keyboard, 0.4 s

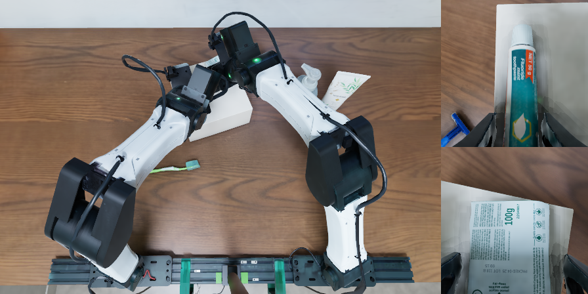R 9 675 455, -30 80 52, 86 -1 51, 71. L -94 680 364, -22 78 59, 94 2 33, 34. Camera 788, 0 95 32, 100 0 0

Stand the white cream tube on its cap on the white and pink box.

R> d7 r56 s2 i2 q1 j1 x1 L> a5 r55 s12 i1 e1
